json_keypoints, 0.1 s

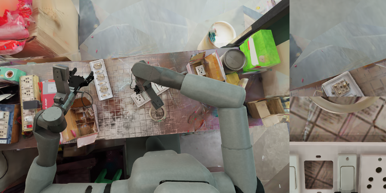R 385 68 40, -13 2 -99, -48 87 8, 11. L 467 330 195, 78 -23 -58, -28 -96 0, 70. Camera 266 72 927, 10 -2 -100, -7 -100 1
{"right": {"points": [400.3, 65.4, 159.0, 392.6, 54.3, 38.7, 377.7, 81.5, 41.2]}, "left": {"points": [373.1, 357.1, 264.9, 454.3, 286.3, 195.3, 479.7, 372.9, 195.5]}}

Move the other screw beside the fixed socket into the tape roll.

{"right": {"points": [399.7, 65.4, 154.3, 391.3, 55.3, 34.1, 377.3, 80.8, 36.5]}}
